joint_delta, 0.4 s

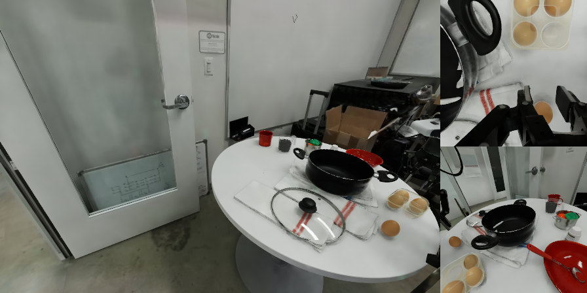R joints -18 8 8 -168 2 179 -97, 332 -58 157, 6 -1 -100, -99 12 -6, 30. Camera 338 711 516, 72 -52 -46, -58 -81 1

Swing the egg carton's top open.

R475533500488494553476501
